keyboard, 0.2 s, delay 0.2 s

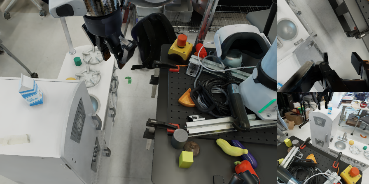R -61 393 380, 8 99 9, 81 -1 -59, 46. Camera 543, 0 82 58, 100 0 0

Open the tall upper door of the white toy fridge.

> a17 f4 s12 k1 q5 j1 x1
